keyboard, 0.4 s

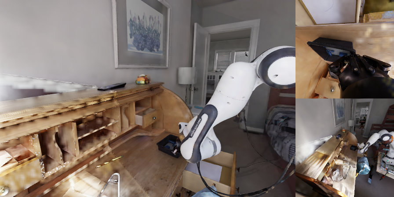R 149 503 784, -29 79 53, -63 26 -73, 7. Camera 543, 0 21 98, 100 1 0

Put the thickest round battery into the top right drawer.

> a1 r2 w1 i1 z33
